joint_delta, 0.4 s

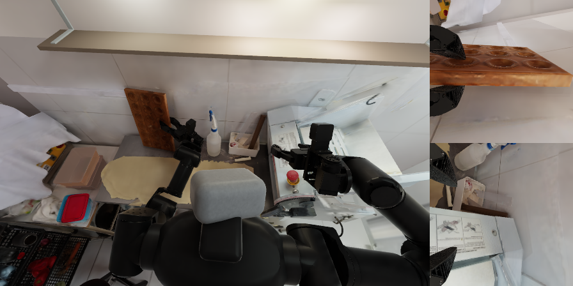R joints 11 -84 -52 -147 -156 39 -72, 382 -240 390, 80 10 -59, 12 -99 -1, 92. L joints -28 6 -18 -88 2 26 74, 610 354 232, 53 84 13, 84 -50 -20, 37. Camera -18 10 942, 57 5 -82, 8 -100 0

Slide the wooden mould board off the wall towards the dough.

L544542502366548549525477
